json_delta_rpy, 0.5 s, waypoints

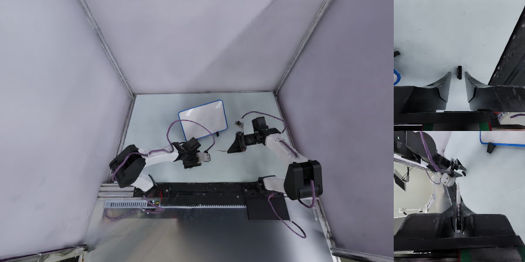R 181 -126 165, 0 92 -38, 58 -31 -76, 9. L 155 87 26, 6 -35 -93, -100 -10 -2, 35. Camera -159 26 948, 51 2 -86, 0 -100 -3

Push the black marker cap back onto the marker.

{"right": {"position": {"x": 0.3, "y": 0.2, "z": 0.3}, "grip": 0.00}, "left": {"position": {"x": -6.7, "y": 7.9, "z": -12.4}, "rotation": {"roll": 1.6, "pitch": 1.9, "yaw": -0.9}, "grip": 0.40}}
